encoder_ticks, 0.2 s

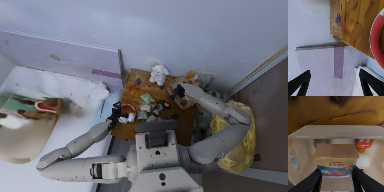R joints -52 -62 71 108 29 -18 84, 518 -303 163, 8 -15 -99, 89 46 0, 46. L joints 10 77 -54 -127 -25 31 -3, 462 243 182, 85 -30 -43, -41 13 -90, 79. Camera 38 54 1375, 38 -2 -92, -10 -100 -2
1454,1337,2854,3275,2373,1840,2999,46,2162,2922,1436,602,1769,2396,2018,79

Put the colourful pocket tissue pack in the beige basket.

1447,1350,2836,3194,2326,1903,2983,41,2162,2922,1436,602,1769,2396,2018,80
